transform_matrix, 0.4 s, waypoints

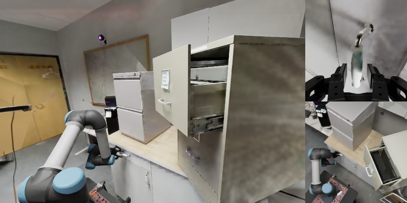R 510 264 -78, 72 -50 -48, 56 0 83, 32. Camera -163 -590 669, 80 55 -23, 55 -83 -6
matrix: 0.414 0.562 0.716 0.510 0.865 0.004 -0.502 0.264 -0.285 0.827 -0.484 -0.078; gripper: 0.032

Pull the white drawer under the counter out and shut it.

matrix: 0.413 0.562 0.716 0.513 0.866 0.001 -0.500 0.262 -0.282 0.827 -0.487 -0.080
